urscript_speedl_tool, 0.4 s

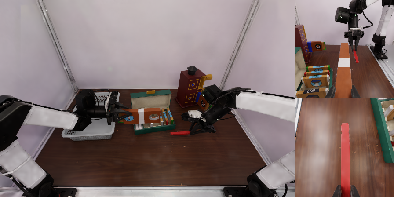R 204 527 404, -57 82 -6, -6 3 100, 11. L -84 445 447, 100 5 3, 3 -2 -100, 21. Camera 659, 0 63 77, 100 0 0

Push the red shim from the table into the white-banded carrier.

speedl(in_tool([0.066, 0.034, 0.006, -0.06, 0.02, 0.03]), a=5) # right
rq_move(255) # right
speedl(in_tool([-0.002, 0.009, -0.029, 0.04, -0.02, 0.02]), a=5) # left
rq_move(255) # left
